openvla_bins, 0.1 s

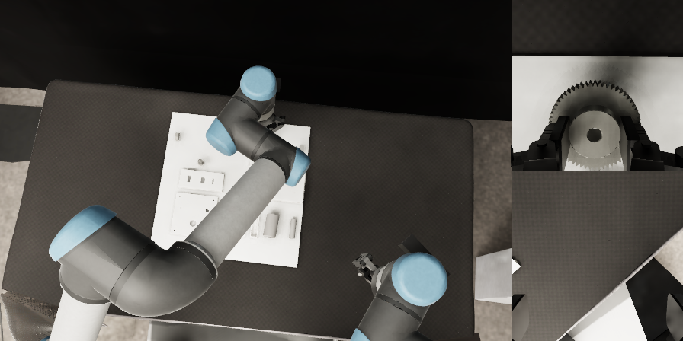R 241 234 1039, 1 28 96, 65 73 -22, 85. L 6 -109 1389, 0 26 97, 99 11 -3, 31. Camera 1381, 0 -26 -97

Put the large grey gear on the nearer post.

128 128 128 128 128 128 255 106 134 128 128 128 128 0
